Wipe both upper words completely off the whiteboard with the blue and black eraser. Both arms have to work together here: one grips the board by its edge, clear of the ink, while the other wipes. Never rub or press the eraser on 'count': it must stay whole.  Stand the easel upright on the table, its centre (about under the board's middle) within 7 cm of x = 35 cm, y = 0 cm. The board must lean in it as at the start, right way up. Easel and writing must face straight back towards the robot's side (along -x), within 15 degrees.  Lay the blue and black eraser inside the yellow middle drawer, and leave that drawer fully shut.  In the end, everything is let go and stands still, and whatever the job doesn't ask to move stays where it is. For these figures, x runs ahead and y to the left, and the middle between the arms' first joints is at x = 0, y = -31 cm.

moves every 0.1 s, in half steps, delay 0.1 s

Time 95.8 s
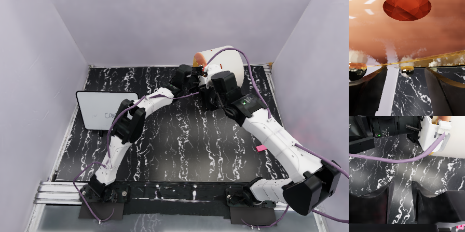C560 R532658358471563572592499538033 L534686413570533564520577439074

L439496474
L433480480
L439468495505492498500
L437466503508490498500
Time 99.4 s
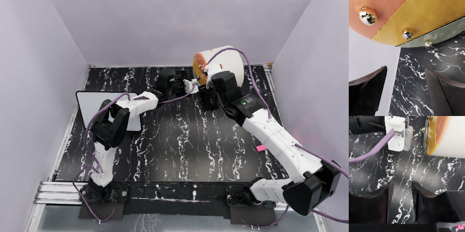C560 R532658358471563572592499538033 L517683405570533563520576438075

hold
L500504500
L500504500
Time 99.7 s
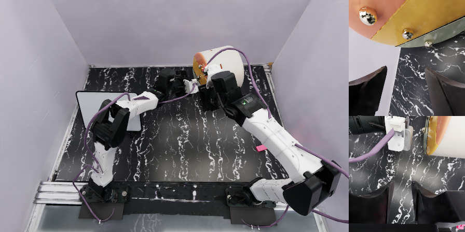C560 R532658358471563572592499538033 L517683405570533563520576438075

L500504500
done
